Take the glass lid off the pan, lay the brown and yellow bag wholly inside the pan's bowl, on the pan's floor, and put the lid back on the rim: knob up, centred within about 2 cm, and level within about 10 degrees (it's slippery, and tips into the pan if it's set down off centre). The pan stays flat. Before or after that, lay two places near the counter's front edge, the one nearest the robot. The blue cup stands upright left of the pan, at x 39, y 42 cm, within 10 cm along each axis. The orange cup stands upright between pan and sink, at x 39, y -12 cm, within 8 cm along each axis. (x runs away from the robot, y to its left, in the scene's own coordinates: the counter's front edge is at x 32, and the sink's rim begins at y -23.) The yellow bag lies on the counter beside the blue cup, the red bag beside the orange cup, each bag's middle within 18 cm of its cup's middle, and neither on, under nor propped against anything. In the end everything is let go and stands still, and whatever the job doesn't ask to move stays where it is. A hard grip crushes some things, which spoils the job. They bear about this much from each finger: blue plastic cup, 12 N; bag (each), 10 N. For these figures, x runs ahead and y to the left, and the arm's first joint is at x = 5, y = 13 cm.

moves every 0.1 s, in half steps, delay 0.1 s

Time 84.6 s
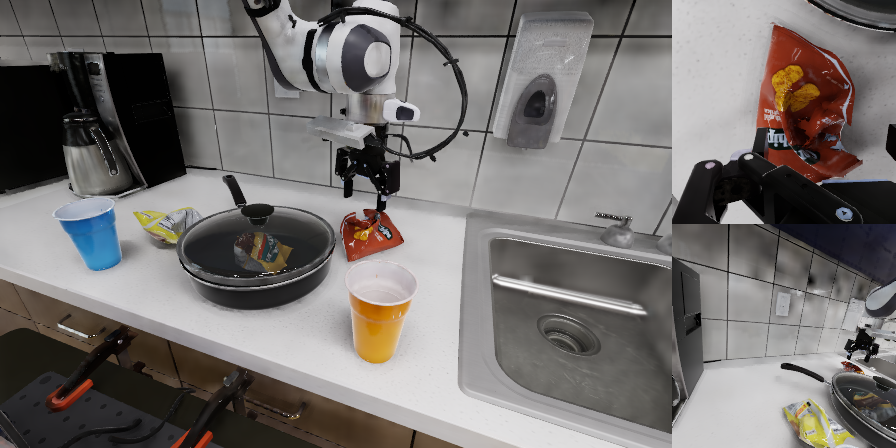C527 R517573405499600500431500573087e459443323

hold
hold
R499494499
R499496499
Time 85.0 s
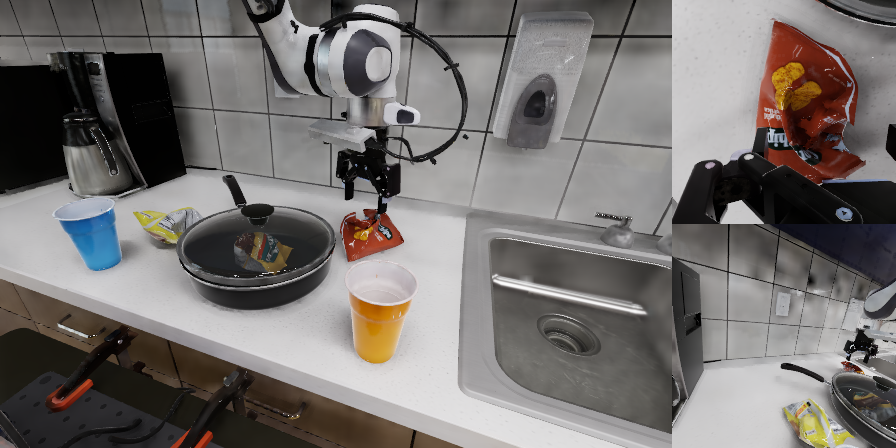C527 R517574406500600500431500573087e459444324

R497496497
R497496497
R497496497
R497496497
R497496497
R497496497
R497508497500498500500
R497522497
R496542499500496500500
R497560500
R500566503
R503566506
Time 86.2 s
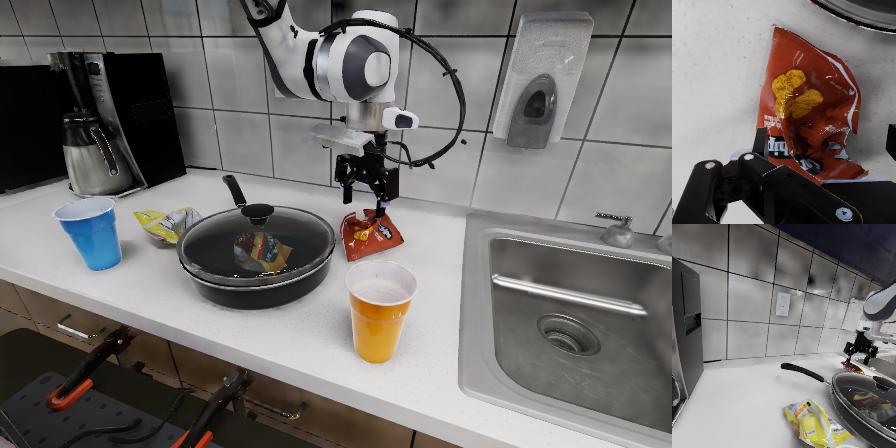C527 R516577405499600498431500572087e460445325

R504554507504496498500
R506542508504496498500
R507530510506496497500
R507522510504496498500
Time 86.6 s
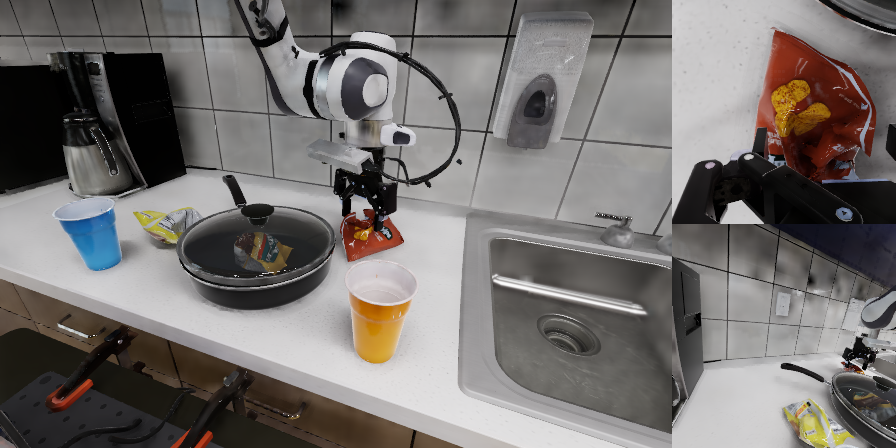C527 R516583404499600498431501572087e461448327

R507518510504496498500
R506516508504496498500
R507514510504496498460
R507514510504496498460
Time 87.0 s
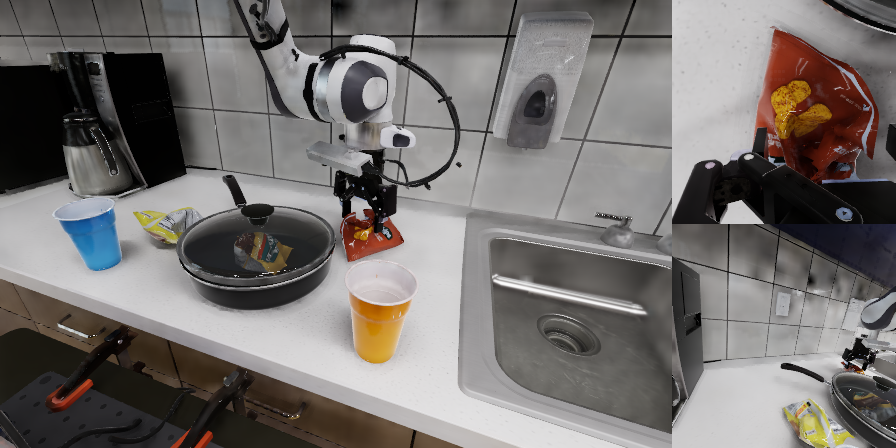C527 R516584404499600498431501572085e461448327

R507514510504496498460
R504514507504496498468
R503512506503498500478
R502506504503498500488
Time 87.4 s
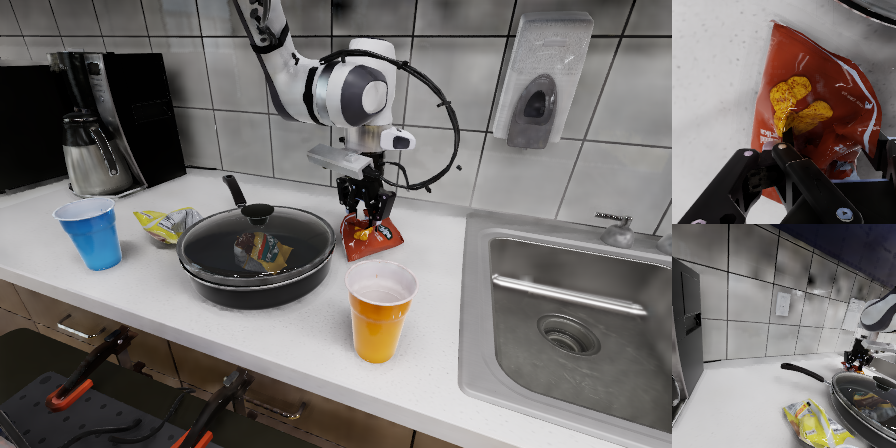C527 R517585405500600499430500572048e462449328

hold
hold
hold
hold
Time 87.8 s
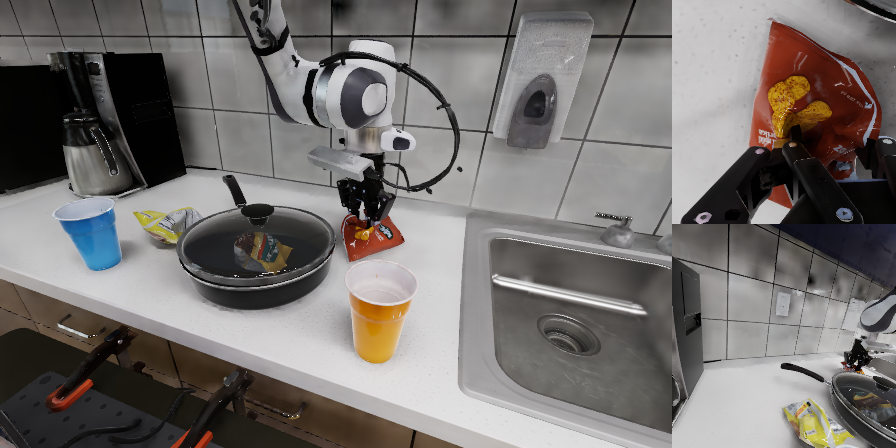C527 R517586406500600500429500571041e462449328

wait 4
R499492499
R499484499
R508466491
R519446483
R528442474499504501500
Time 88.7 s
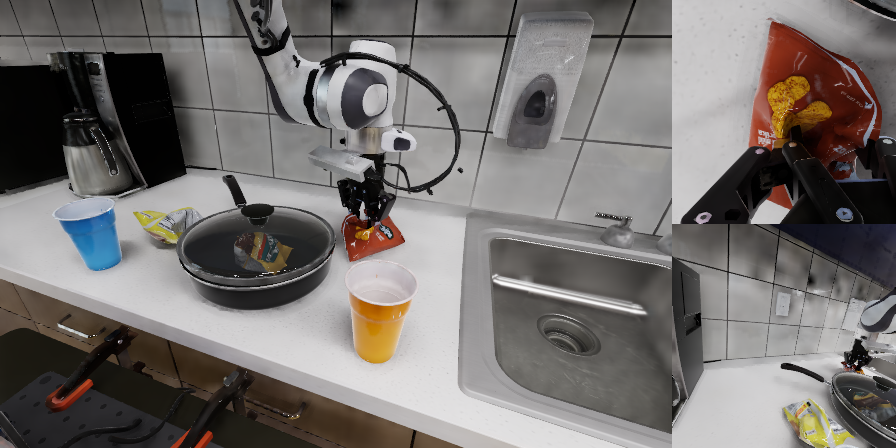C527 R517585406500600501430500571041e462449327

R532444467499506501500
R519456471497506503500
R507468479
R495476485
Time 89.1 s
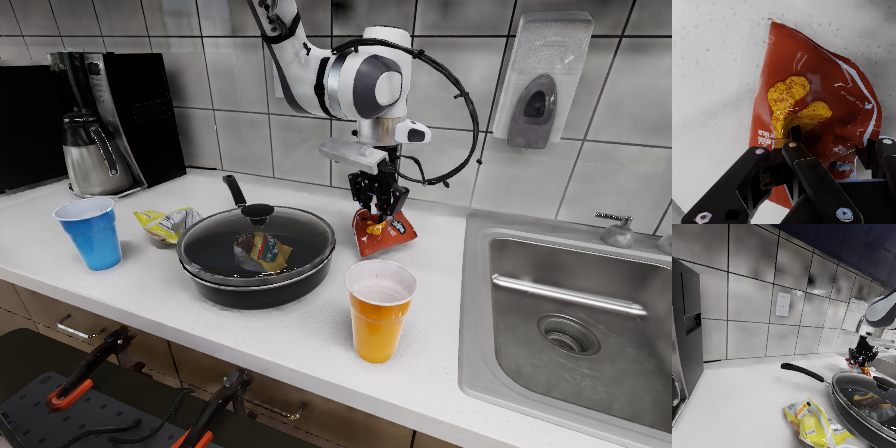C527 R523581403501600501431499573041e463447325

R490480490
R490480490
R491480492
R494482494
